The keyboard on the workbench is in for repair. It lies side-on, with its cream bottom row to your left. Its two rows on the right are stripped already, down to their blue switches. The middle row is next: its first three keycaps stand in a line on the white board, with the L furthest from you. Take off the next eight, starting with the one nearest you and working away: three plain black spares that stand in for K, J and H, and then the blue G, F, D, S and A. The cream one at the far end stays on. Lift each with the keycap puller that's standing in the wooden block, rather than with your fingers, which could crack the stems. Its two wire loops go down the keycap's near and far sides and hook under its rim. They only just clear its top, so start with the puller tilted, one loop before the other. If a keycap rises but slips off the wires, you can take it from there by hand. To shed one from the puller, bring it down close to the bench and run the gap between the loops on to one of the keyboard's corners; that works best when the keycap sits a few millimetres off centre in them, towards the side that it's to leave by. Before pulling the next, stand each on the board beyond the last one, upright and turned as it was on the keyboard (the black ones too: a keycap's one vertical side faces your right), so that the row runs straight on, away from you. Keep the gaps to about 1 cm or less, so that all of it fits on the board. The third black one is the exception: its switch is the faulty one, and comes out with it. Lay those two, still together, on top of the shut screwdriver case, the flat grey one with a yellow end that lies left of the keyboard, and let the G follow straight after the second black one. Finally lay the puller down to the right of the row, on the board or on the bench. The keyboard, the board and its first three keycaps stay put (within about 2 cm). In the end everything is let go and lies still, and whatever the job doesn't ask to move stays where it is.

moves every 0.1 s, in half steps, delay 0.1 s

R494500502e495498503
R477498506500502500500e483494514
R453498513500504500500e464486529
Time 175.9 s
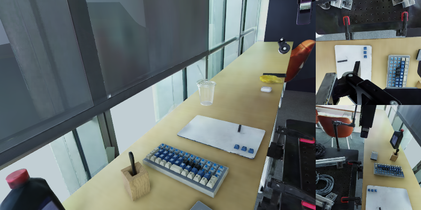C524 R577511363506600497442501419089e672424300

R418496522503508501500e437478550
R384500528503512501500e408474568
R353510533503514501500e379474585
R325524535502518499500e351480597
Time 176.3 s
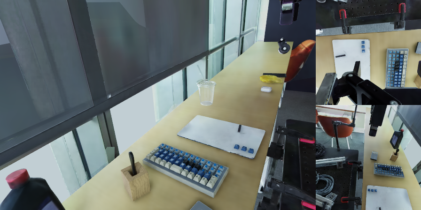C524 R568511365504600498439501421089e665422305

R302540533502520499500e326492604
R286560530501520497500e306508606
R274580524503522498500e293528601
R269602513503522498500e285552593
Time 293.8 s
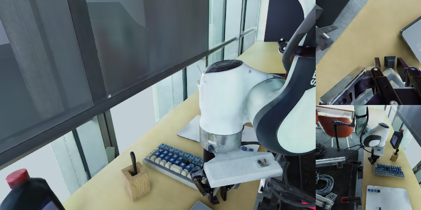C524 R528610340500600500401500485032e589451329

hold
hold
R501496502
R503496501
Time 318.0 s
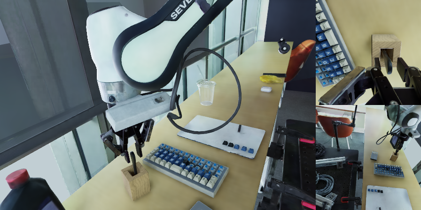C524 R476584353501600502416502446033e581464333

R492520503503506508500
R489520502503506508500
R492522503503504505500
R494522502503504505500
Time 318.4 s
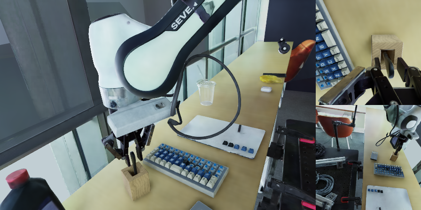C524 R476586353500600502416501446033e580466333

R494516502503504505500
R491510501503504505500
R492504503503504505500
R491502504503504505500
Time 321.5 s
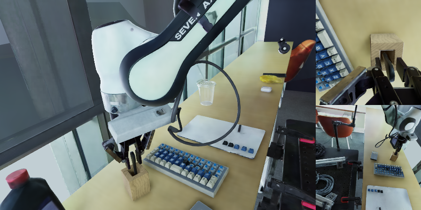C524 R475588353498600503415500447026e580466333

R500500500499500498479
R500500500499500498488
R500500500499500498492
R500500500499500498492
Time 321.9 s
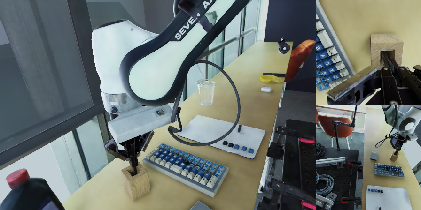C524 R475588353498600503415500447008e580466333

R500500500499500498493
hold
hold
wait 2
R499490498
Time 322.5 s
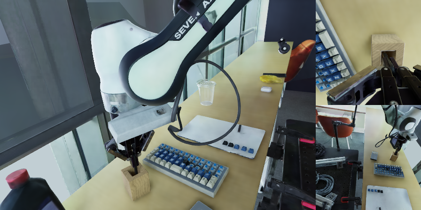C524 R476588353499600503415501448008e580466333

R499478496
R502464496
R504452495
R504442495
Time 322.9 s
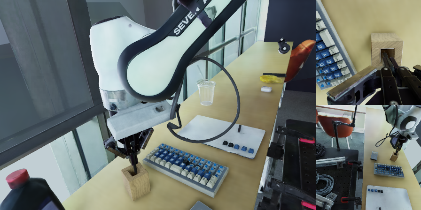C524 R475585354499600504415501448008e581465333

R505438494
R506428491
R508420490
R509412489
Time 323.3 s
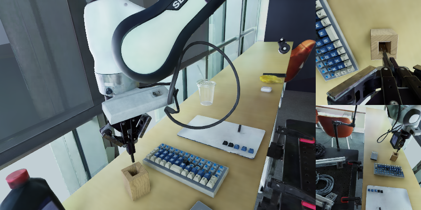C524 R475577354499600504415501448008e583461332

R510408490
R529428497496514505493
R547450504495526511493
R569484513496540515493
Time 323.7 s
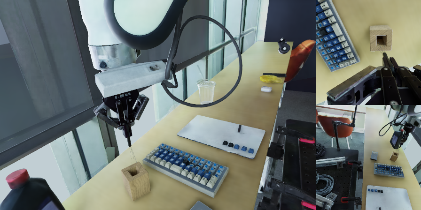C524 R475564354498600504413500450008e586455331

R581506520497548517493
R588520520498552518493
R591522516499554520493
R591518513497554521493
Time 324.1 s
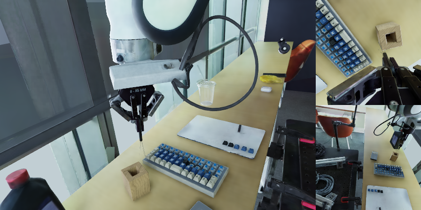C524 R485565358492600505404494473008e593447331

R590514511497554521493
R590512511499554523493
R587510511500554522493
R586512509500554522493
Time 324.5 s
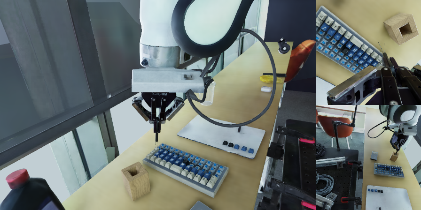C524 R494568362486599507401487496008e598441330

R584510506500554522493
R581510505499554523493
R579510506499554523493
R577510506499554523493
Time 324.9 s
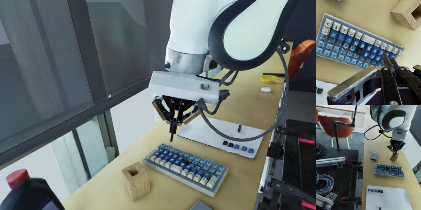C524 R505572365481597512405479522008e603437328

R575510507499554523493
R555502499500538517493
R547506497499532516493
R538506498500530514493
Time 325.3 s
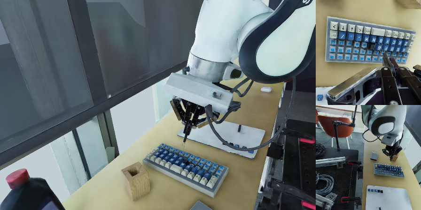C524 R514575367477596517414472544008e605435325

R536510502500528514493
R532510500500524514493
R521512498501516512493
R512514497501510509493
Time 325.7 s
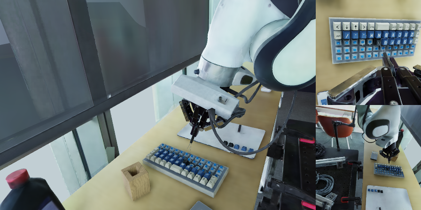C524 R520577367476595519422469555008e605435323

R503514498501506509493
R499518498501504509493
R499520498501504509493
R499520498500504507493
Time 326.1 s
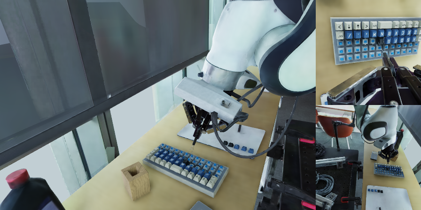C524 R521579367475595520424468556008e604436323

R496516498500504507493
R496510498500502507493
R493504497500502507493
R493502497500502507493
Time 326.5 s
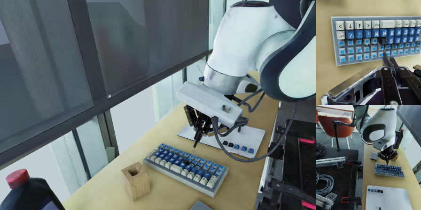C524 R521581367476595520424468556008e602437323

R493500497500502507493
R493500497500502507493
R496502498500502507493
hold
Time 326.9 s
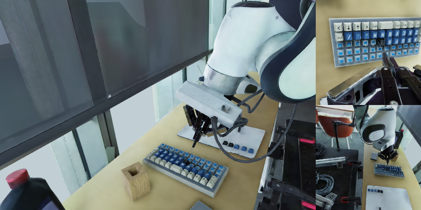C524 R520581367474594521425467557008e602437323

hold
hold
hold
hold
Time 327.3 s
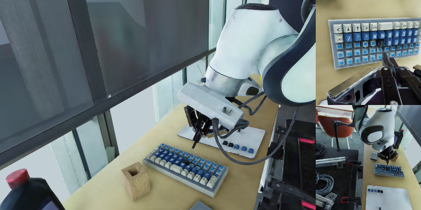C524 R520582367472594521426465557008e602437323

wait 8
R500504500
R498510501
R499514503
R499514503
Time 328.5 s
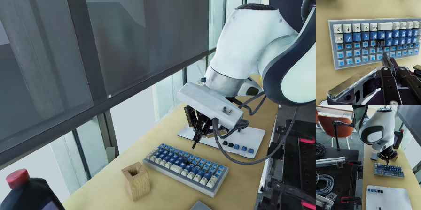C524 R520582367472594521426466557008e602437323

R501514504
R499512503
R498510504
R497508502
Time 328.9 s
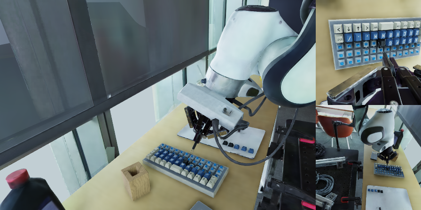C524 R521582367472594520426466557008e601438324

R497508502
R497508502
R497506502
R497504502
R495502503
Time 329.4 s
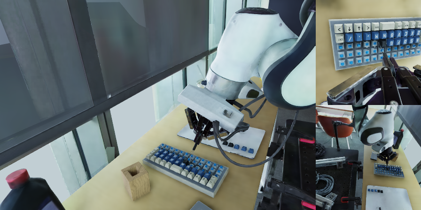C524 R521583367472594521426466557008e601438324

R495500503
R497500502
hold
hold
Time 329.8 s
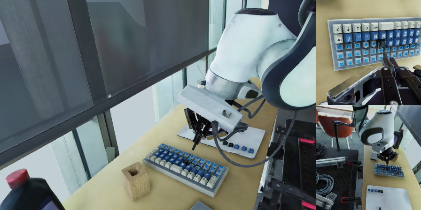C524 R520584367472594521426465557008e600438324

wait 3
R498500501
R495500503
R493500505
R493500507
R496500505
R498502504
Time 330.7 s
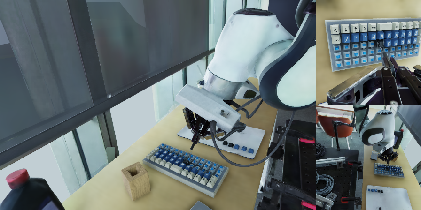C524 R519584368472594521426465557008e600439324

R500504500
R500508500
R500510500499500496493
R498512501
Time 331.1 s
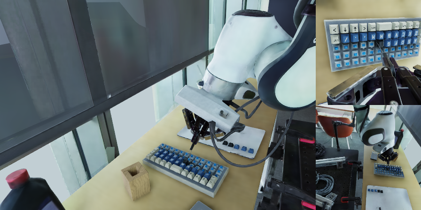C524 R519584368472594521426465557008e599439325

R495510503494500492493
R493508505491500487493
R488502511486500480493
R486496515483500475493
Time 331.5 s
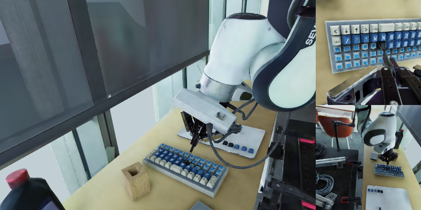C524 R518586368475595518425469558008e599440326

R487498516481500472493
R487498513482500474493
R488500511484500477493
R488504511485500479493
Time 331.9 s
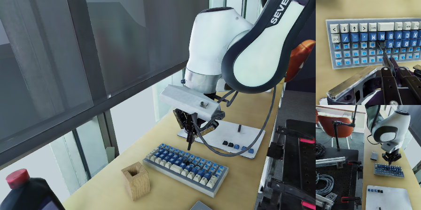C524 R516585371487599509422484560008e599441331

R487506509485500479493
R490506507488500482493
R490504507490500485493
R493504505490500485493
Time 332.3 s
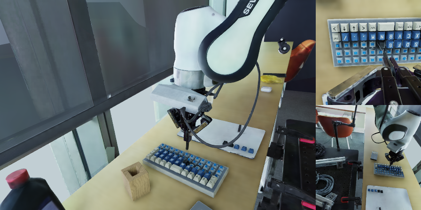C524 R514585372494600504421493561008e598443334

R497502502492500488493
R498502501494500492493
R503500501497500495493
R504500499
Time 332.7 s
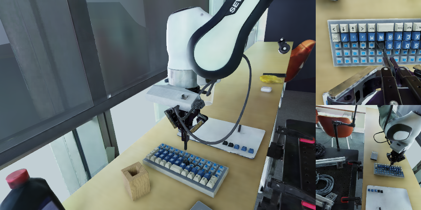C524 R513585373498600501421498561008e596445335

R506500498
R504498499
hold
hold
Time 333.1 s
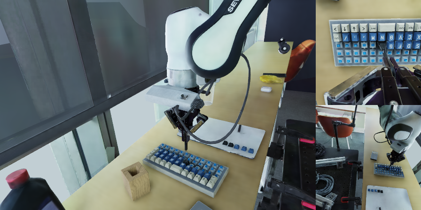C524 R513585372499600500421500561008e596445335

hold
hold
hold
hold
R501498502
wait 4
R500494500
R501490502
R501490502
R501492502
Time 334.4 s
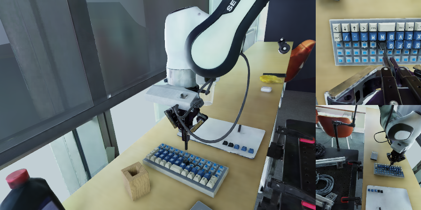C524 R513585373500600500421500561008e596445335

R501492502
R502492499
R502494499
R502494499
R502494499
R502494499
R502494499
R503496501
R503496501
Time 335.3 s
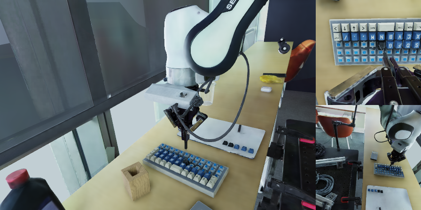C524 R513584373500600499421500561008e596445335

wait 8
R501496497
R501492497
R501488497
R499482498
R501476497
R502474499
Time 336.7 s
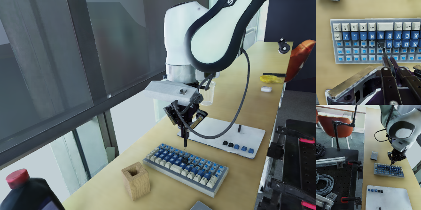C524 R513581373499600500421500561008e598443335

R503460498
R503448498
R503458498
R503474498
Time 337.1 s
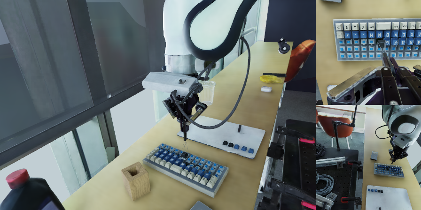C524 R513576373499600499421500561008e600441334

R504492499
R504506499
R504512499
R501510502
